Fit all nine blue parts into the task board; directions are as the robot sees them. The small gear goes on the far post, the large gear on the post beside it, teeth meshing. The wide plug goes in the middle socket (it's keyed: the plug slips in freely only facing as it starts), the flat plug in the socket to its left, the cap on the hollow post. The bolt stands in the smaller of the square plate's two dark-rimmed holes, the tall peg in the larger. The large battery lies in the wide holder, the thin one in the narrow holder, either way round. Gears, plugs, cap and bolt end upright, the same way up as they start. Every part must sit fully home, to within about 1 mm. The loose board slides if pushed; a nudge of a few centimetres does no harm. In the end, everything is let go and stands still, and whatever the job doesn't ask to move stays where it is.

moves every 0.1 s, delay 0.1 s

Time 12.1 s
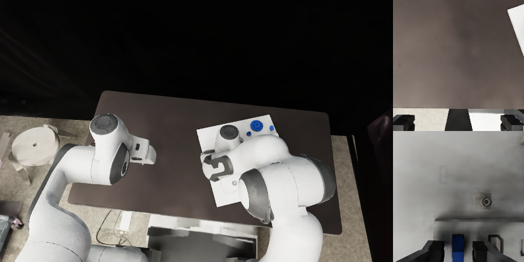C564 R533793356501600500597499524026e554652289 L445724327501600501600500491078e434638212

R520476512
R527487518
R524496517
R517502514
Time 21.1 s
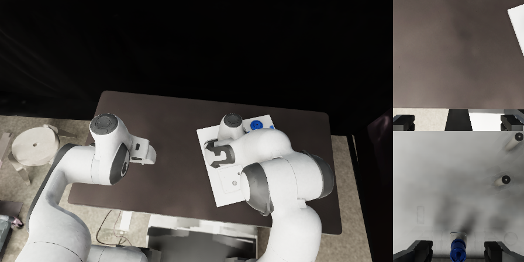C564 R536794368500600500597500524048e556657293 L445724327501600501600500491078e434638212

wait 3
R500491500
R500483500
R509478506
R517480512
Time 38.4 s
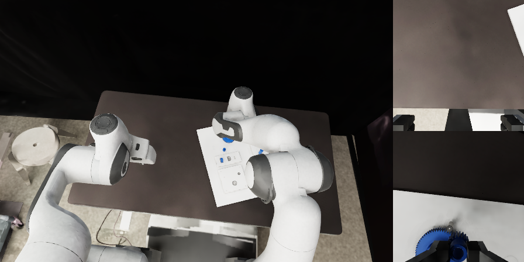C564 R546787395500600501594500534015e561665301 L445724327501600501600500491078e434638212

R495504503500499500490
R494504502
R493504502
R496502502
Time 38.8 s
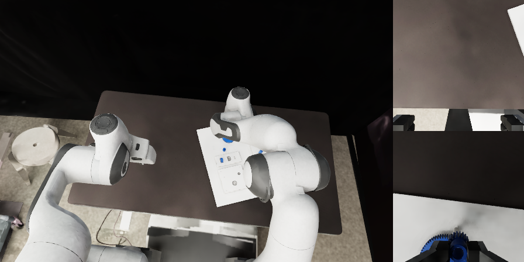C564 R543788396500600501594500535015e560667302 L445724327501600501600500491078e434638212

R498501501
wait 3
R500502501
R500503501500502500490
R500504501
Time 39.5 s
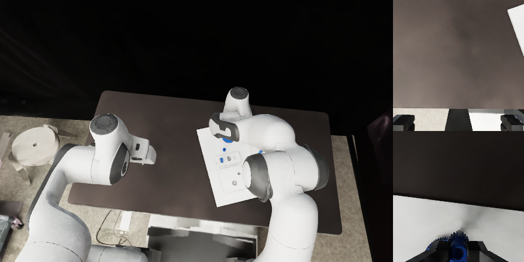C564 R543789396500600501594500535015e559667302 L445724327501600501600500491078e434638212

R500503501
R499503501
R499503501
R500502501
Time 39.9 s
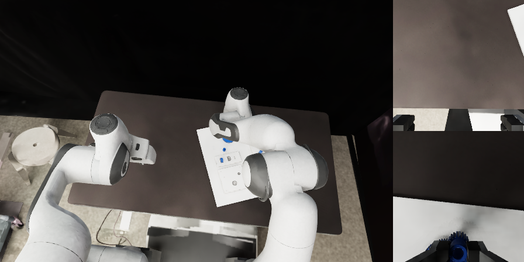C564 R543790396500600501594500534015e559668303 L445724327501600501600500491078e434638212

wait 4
R499502500
R500504500
R500505500
R500504501
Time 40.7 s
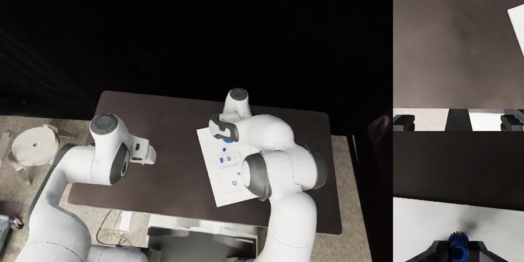C564 R543791396500600501594500534015e559669303 L445724327501600501600500491078e434638212

R500503501
R500503501
R500503500
hold
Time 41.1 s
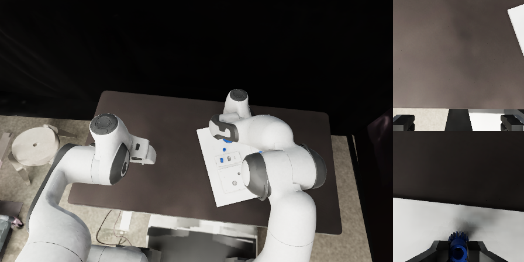C564 R543793396500600501594500533015e559670304 L445724327501600501600500491078e434638212

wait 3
R500503500
R500506500
R500506501
R500504501
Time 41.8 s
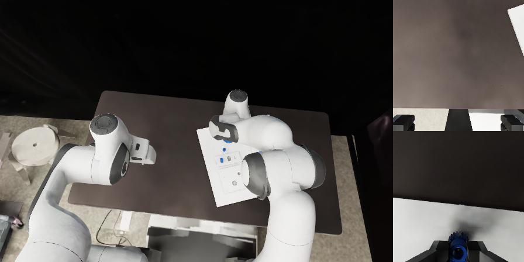C564 R543794396500600501594500534015e559670304 L445724327501600501600500491078e434638212

hold
hold
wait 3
R500500500500500500514
R500500500500500500511
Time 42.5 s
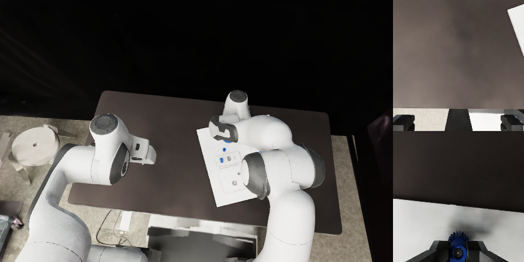C564 R543795396500600501594500533015e559671304 L445724327501600501600500491078e434638212

R500500500500500500511
hold
hold
hold
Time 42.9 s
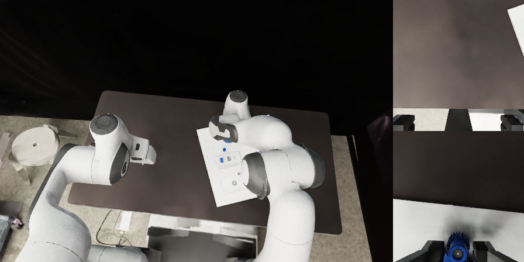C564 R543795396500600501594500534026e559671304 L445724327501600501600500491078e434638212

hold
R500491500
R500484500
R514480499
R527484498
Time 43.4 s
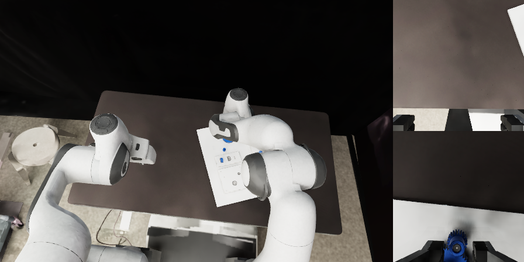C564 R543790397500600501594499534026e560669303 L445724327501600501600500491078e434638212

R538493498499501500500
R537498499499502500500
R529501499
R530500499500501501500
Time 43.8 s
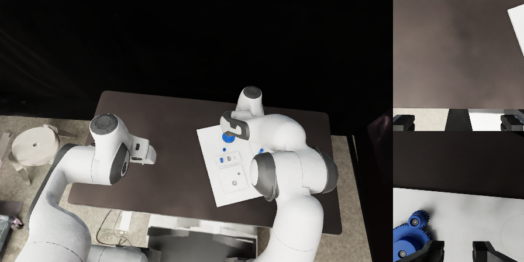C564 R557788396501600501595499532026e565666301 L445724327501600501600500491078e434638212

R534500499500502501500
R533499499
R532500499500501501500
R531500499500502501500
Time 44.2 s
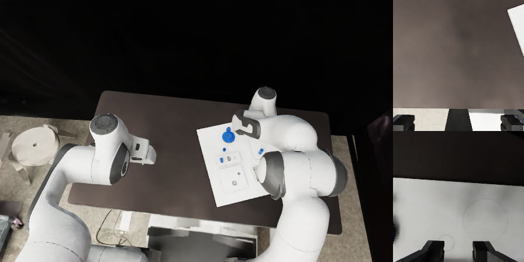C564 R571788396501600501596499530026e570666301 L445724327501600501600500491078e434638212

R533500499
R531500500
R525500501500501501500
R521500501
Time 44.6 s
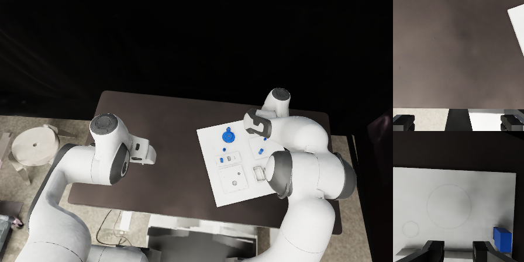C564 R584787395501600501596499528026e575666300 L445724327501600501600500491078e434638212

R518500500
R511500500
R509501500
R508501500
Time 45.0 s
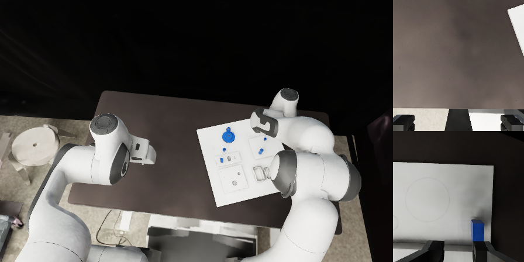C564 R591787395500600501596499527026e578666300 L445724327501600501600500491078e434638212

R509500500
R508500500500501500500
R506500500
R506501500
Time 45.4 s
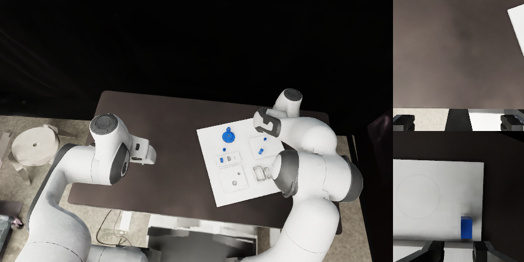C564 R595787394501600501596499526026e579667300 L445724327501600501600500491078e434638212

R507501501
R505501501
hold
hold
